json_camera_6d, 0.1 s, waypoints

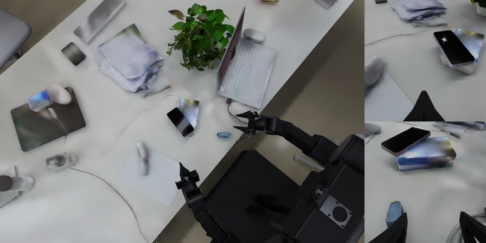R 266 0 1171, -87 -12 47, 25 -94 22, 55. L -7 194 1077, -36 -74 57, 92 -37 11, 0. Camera 1244, 0 -25 -97
{"right": {"position": [0.266, 0.000, 1.171], "rotation": [-0.419, -0.307, -0.855, 0.252, -0.944, 0.215], "gripper": 0.055}, "left": {"position": [-0.007, 0.194, 1.077], "rotation": [-0.129, -0.563, -0.816, 0.925, -0.365, 0.106], "gripper": 0.000}}

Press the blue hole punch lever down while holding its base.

{"right": {"position": [0.274, 0.032, 1.185], "rotation": [-0.455, -0.262, -0.851, 0.125, -0.965, 0.231], "gripper": 0.056}, "left": {"position": [0.009, 0.184, 1.086], "rotation": [-0.079, -0.583, -0.809, 0.968, -0.238, 0.077], "gripper": 0.000}}
